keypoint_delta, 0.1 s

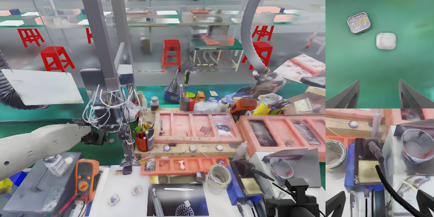R 380 568 199, 9 61 79, 99 -14 -1, 89. L -330 695 517, 5 91 41, 99 1 -13, 50. Base. Camera 789, 0 67 74, 100 0 0

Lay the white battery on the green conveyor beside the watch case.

R500500500500499500500499500 L494474470505491520496491519 B500500500
